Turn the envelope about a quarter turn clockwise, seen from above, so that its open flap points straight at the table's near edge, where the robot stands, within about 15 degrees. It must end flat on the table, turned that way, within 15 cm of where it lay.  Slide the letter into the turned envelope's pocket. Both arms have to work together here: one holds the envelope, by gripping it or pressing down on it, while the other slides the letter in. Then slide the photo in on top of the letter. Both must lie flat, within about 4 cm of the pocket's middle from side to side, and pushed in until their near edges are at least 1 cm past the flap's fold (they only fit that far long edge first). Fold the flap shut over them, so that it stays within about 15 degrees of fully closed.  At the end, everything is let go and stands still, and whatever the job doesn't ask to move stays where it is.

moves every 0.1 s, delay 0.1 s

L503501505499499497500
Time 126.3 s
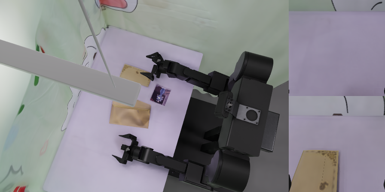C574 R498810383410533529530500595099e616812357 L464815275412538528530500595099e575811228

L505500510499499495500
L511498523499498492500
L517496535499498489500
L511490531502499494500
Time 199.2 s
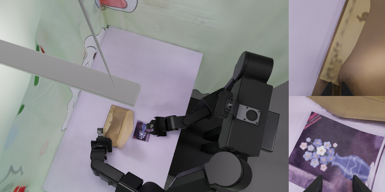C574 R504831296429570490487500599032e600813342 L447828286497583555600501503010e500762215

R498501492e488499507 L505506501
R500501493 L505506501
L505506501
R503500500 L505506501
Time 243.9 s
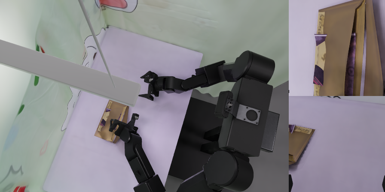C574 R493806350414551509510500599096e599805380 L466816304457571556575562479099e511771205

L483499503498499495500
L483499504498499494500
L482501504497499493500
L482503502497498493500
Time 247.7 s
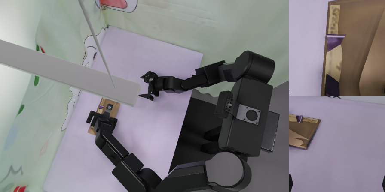C574 R493806350414551509510500599096e599805380 L442821314475582551588541477099e495762229

L497505500
L498507499
L499507498
L499506498
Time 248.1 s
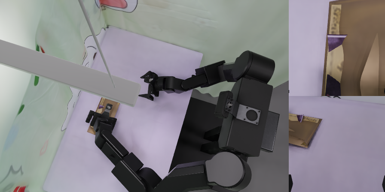C574 R493806350414551509510500599096e599805380 L441821315474581552588542477099e495761230

L499504499
L499504498
L499504498
L499504498
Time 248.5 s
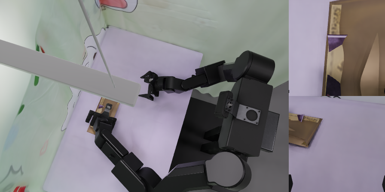C574 R493806350414551509510500599096e599805380 L441821315474581552588542477099e495761230

L499504498
L500504498
L500504497
L501504498
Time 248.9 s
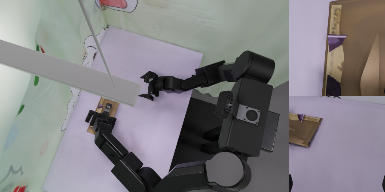C574 R493806350414551509510500599096e599805380 L441821315474581552587543477099e495761231

L501504498
L500504498
L500503498
L500503497
L501503498
L502503497
L504503497
L509504496
L513504496
L518504498
L520505497
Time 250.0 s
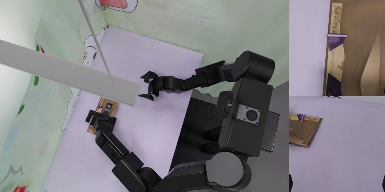C574 R493806350414551509510500599096e599805380 L442821315472582550587544478099e495762230

L517505497
L516506497
L516506497
L517506496
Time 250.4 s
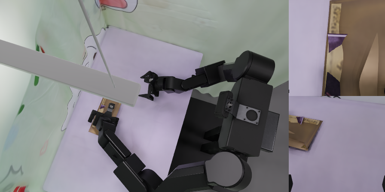C574 R493806350414551509510500599096e599805380 L444821315472582550587544478099e497763228

L516506496
L515506496
L513506496
L511506496
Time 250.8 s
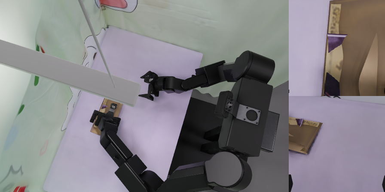C574 R493806350414551509510500599096e599805380 L446821315472581551587544477099e497764227

L509506496
L509506496
L509506496
L508506497
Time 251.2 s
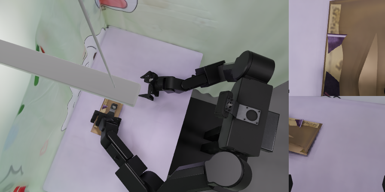C574 R493806350414551509510500599096e599805380 L448821314473581552587544477099e498765226

L505505498
L505504498
L505504498
L504504498
L503505498
L503505498
L504504499
L504504499
L504504499
L504504499
L504504499
L504504499
L503503498
L503501499
L503499499
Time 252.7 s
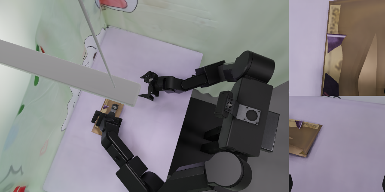C574 R493806350414551509510500599096e599805380 L448821314473581552587543477099e498765225

L502496499
L501493499
L499487498
L498481499
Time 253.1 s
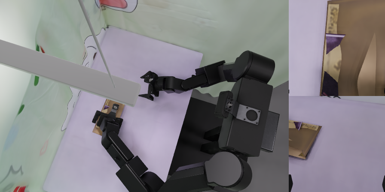C574 R493806350414551509510500599096e599805380 L450821313475583550588541476099e499765225

L496476497504496500500
L496472497507492499500
L496473492509488498500
L498476489510485497500
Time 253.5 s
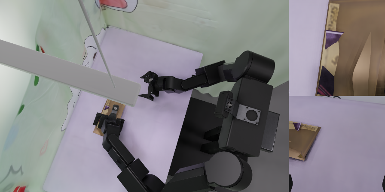C574 R493806350414551509510500599096e599805380 L452817311475582551592536487099e501767220

L499478488510484496500
L500477489511484496500
L499475490511484497500
L500476489511484497500
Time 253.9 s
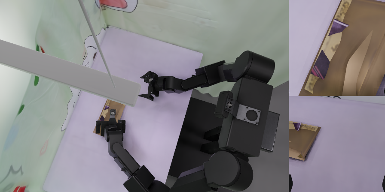C574 R493806350414551509510500599096e599805380 L454815304470579554595525517099e509774212

L500476488511484496500
L500476488511484496500
L498476488511485497500
L499477490510487498500
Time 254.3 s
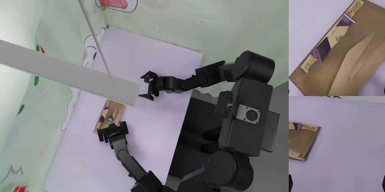C574 R493806350414551509510500599096e599805380 L457812299466576556591513538099e515778208

L497479492507490499500
L496479495507492500500
L494479495506492501500
L496480494506492500500
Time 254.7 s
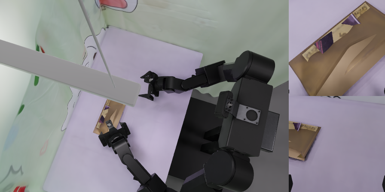C574 R493806350414551509510500599096e599805380 L458810296462574556586506551099e521781205

L496481495506493500500e509507499
L494482497504495502500e505505500
L493482499505495501500
L495482500505495501500
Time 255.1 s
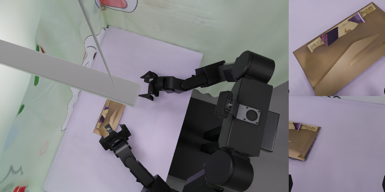C574 R493806350414551509510500599096e599805380 L458810293460574555582502557099e524783203

L495483500505496502500
L496485503503499502500
L494485503502499503500
L492483504503499503500
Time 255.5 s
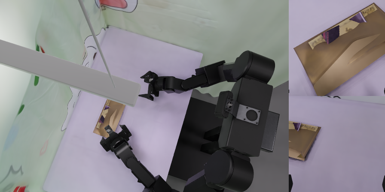C574 R493806350414551509510500599096e599805380 L459809292460574555580500559099e525784203

L492483504503499503500
L492484503503499503500
L495487504502500502500
L496491503
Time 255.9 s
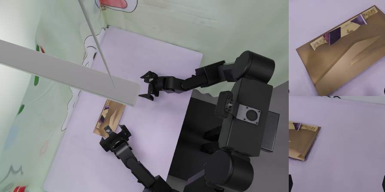C574 R493806350414551509510500599096e599805380 L458808291459573555580500560099e525784203

L496492503
L498496501
hold
hold
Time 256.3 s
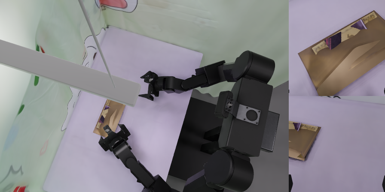C574 R493806350414551509510500599096e599805380 L457806292458572556580500560099e524784205

hold
L495502505499497499500
L491504510499493498500
L484508521497489496488
L479515524495486494488
L486514518496491495494
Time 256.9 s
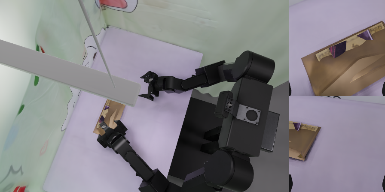C574 R493806350414551509510500599096e599805380 L451806298452574548570499572087e521786213

L487517518496491494492
L481521516493486493492
L484516515495490495495
L488514524496492495492
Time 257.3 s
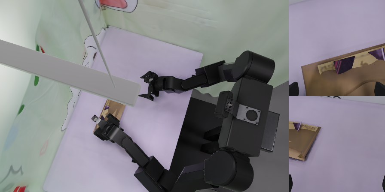C574 R493806350414551509510500599096e599805380 L445808307451578539559496581078e516787227

L482521517493486493492
L483519511494490494500
L486516520496492495493
L481522516494487494492
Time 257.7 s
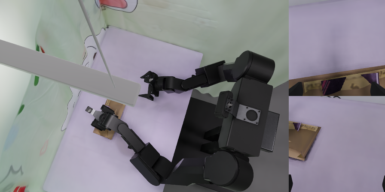C574 R493806350414551509510500599096e599805380 L439811314451582528545497589067e511786242

L485520510494491494500
L488519512495496496500
L483525505496496498500
L478531500495496497500
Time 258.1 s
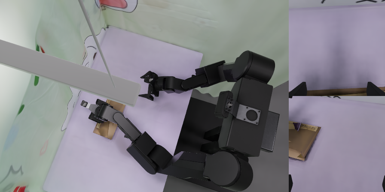C574 R493806350414551509510500599096e599805380 L432816319451585521536498593062e507782253

L483528501496498497500
L490522500497499497500
L494521496497499497500
L494521494498499498500
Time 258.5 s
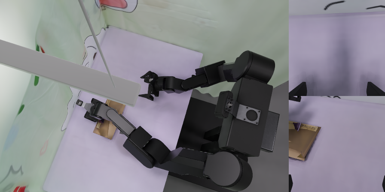C574 R493806350414551509510500599096e599805380 L427823322452586519536500593062e505778258

L496518495
L499516495
L499514495
L500514496
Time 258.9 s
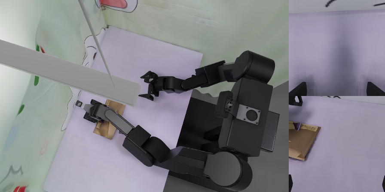C574 R493806350414551509510500599096e599805380 L426827322453586519536500593062e504778260

L500511496
L500510496
L499511496
L500510496
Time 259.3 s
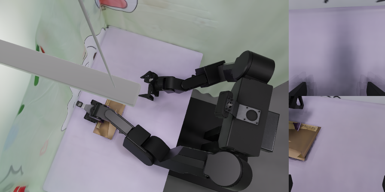C574 R493806350414551509510500599096e599805380 L425829322453586519536500593062e504777260

L501509495
L501508495
L500508496
L501508496
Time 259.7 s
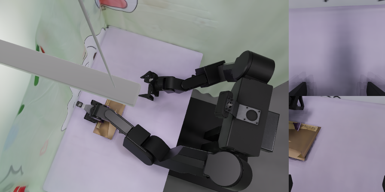C574 R493806350414551509510500599096e599805380 L425830322453586518536500593062e504777261

L501507496
L500505496
L500505496
L500505496
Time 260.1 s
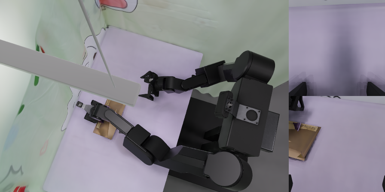C574 R493806350414551509510500599096e599805380 L425831321453587518536500593062e504777261

L500504497
L500502498
L501502498
L501502498
L500502498
L500502498
L501502498
L501502498
L500501499
hold
hold
L501502498
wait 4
L514499496
L528498490
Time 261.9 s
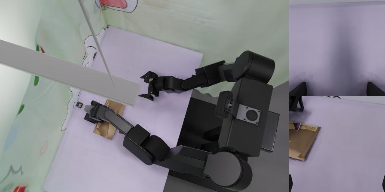C574 R493806350414551509510500599096e599805380 L427831321455587517534500594062e505779260

L523499495
L522499492
L530499490
L538501487
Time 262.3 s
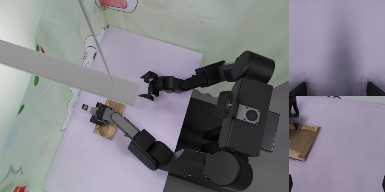C574 R493806350414551509510500599096e599805380 L438830316454587518534499594062e512787252

L527501493
L525501495
L529501492
L527504492
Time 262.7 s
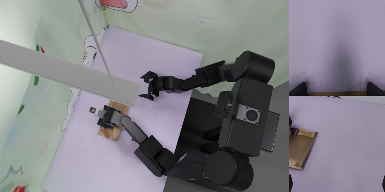C574 R493806350414551509510500599096e599805380 L446830314453587518534499594062e517792247

L520505494
L512504497
L510506497
L507504498
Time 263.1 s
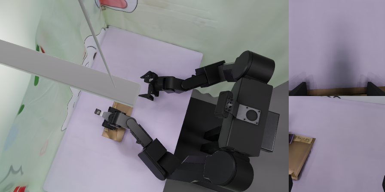C574 R493806350414551509510500599096e599805380 L449829313453586519534498594062e520794244

L506502498
L505498499
L503493499
L504485499
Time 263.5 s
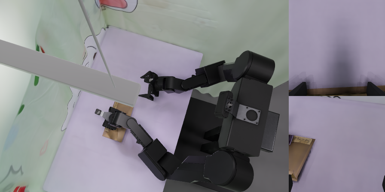C574 R493806350414551509510500599096e599805380 L450829312455587518534498594062e520794243

L504477499
L514478497500501503491
L521483494500501503491
L519490497501503502495
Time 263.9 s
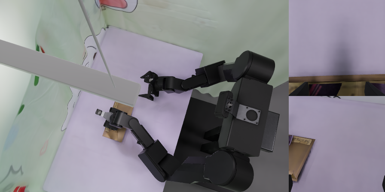C574 R493806350414551509510500599096e599805380 L454822310454587517533499594052e520794241

L519498496500503501492
L518497495500501501492
L518496496
L517497497
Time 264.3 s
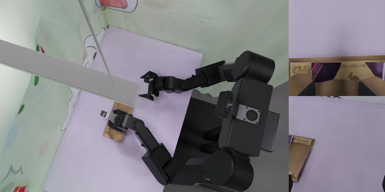C574 R493806350414551509510500599096e599805380 L460822308454587518534499594044e523796238

L514497497
L509497498e498497491
L509498499e496496491
L509497499
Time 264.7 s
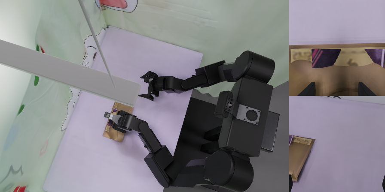C574 R493806350414551509510500599096e599805380 L463822306454587517533500594044e524796235

L509495500
L510495500
L509498499
L507500498
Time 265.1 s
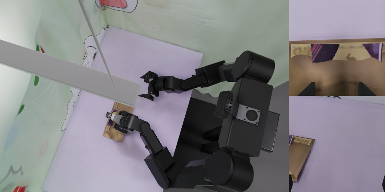C574 R493806350414551509510500599096e599805380 L465820306453587518534499594044e524796234

L505500499e497497495
L504499500e497497496
L503498501
L503497502
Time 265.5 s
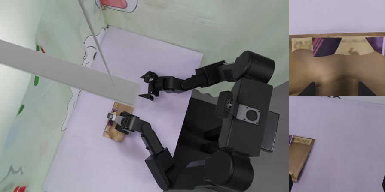C574 R493806350414551509510500599096e599805380 L466821306454587517534499594044e524796233

L502497502
hold
hold
hold
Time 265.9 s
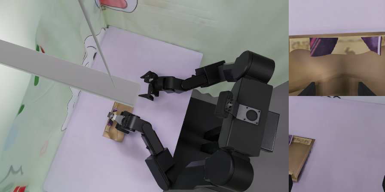C574 R493806350414551509510500599096e599805380 L467821306453587518535499594044e524796232

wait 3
L498500498501504501494
L496500497502507502494
R497501495500497499500 L491500492503511503493
R495502489500494499500 L490501492504516503500
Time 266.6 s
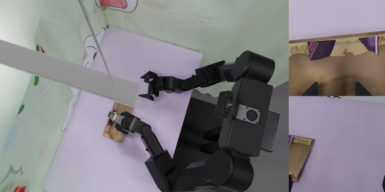C574 R493806350414551508509500600096e598805380 L466821307454585527547498588036e523794227

R490503480500488498500 L486500485504515505494
R484505473500483497500 L485501484505514505500
R481506475502483498500 L487504485505515504493
R482508477503483497500 L486506485504515503500
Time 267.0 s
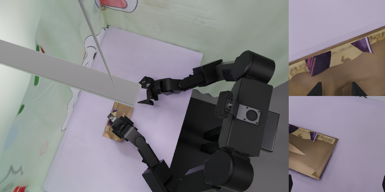C574 R489807338416552489488502599096e593803382 L463819306457577547570495571028e522789217

R484511474502482496496 L483508482503514503494
R482510476502482496500 L480506482503513504500
R483511479501483496495 L477502484503513504494
R482511480500484496500 L478502485503514504495
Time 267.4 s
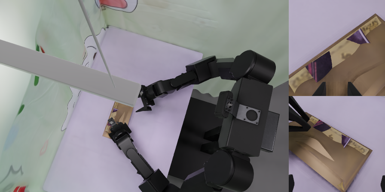C574 R484809325424556466460503592092e583799385 L460820303467571562586496550020e520783209

R483512482499484495500 L478504484503514504493
R483512483498484494500 L482508484503515503500
R483511485497484494500 L480511483502511502500
R482511481496484495500 L478513481501508502500
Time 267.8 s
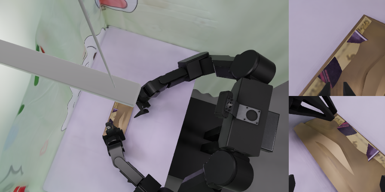C574 R480812317440559445438510578090e572794387 L456820300480564574596499527013e515776206

R482512481496485494500e466487491 L482518482499503500500
R484512483497486494500 L485521483
R486510491498492496500 L491516489
R488508494499493496500 L495511495
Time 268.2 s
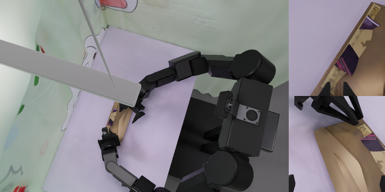C574 R475815310455558432425517564090e561789385 L452826295482564575597499524013e512773207

R491507491498492496500 L496507499
R489505490499493497500 L497507500
R491504492499495497500 L497507500
R493504495499497498500 L497506499
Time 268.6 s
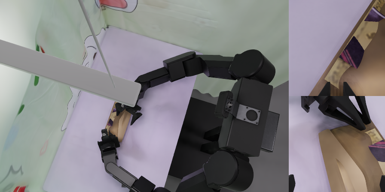C574 R473817306466558426419521555090e554785383 L451827293482565574597500524013e512773207

R494504495499496498500 L497507500
R494503493499495498500 L498508501
R492501493499496498500 L498508502
R494500496 L498509502
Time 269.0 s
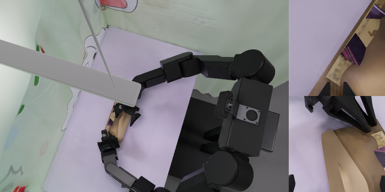C574 R472818304472557423416524549090e551783381 L451828293481564575597500524013e512773207

R496501499 L499510502
R498500499 L500510501
R498499499 L501510501
R498499498 L500509501
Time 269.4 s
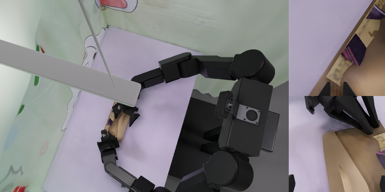C574 R471819304472558423416525549090e549782380 L451828293481563575597500524013e511773208

R498499499 L500509501
R498498499 L501510501
L501508500
L502507499
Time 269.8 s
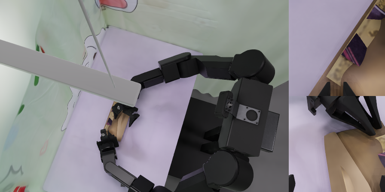C574 R471818304472558423416525549090e549782380 L450828294481563575597501524013e511773209

L502506499
L502506499
L502506499
L502506499
L502506499
L502506499
L501506499
L502506499
L502506499
R500503499 L502506499
R501506499 L502506499
R501510500 L502506499
R502512501 L502506499
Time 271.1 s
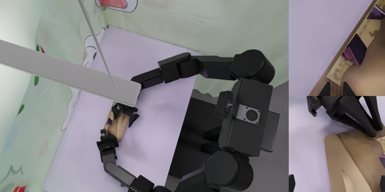C574 R471819303472556422416525548090e548782379 L450828294481563575597500524013e511773209

R502513501 L502506499
R503512501 L502506499
R503512500 L502506499
R503510500 L502506499
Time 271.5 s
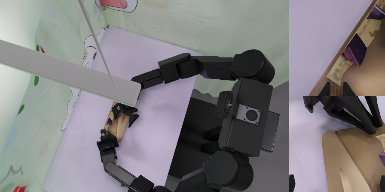C574 R470822303472556422416525548090e548782379 L450828294481563575597500524013e511773209

R503510500 L502506499
R503510500 L502506499
R504510500 L502506499
R504509500 L502506499
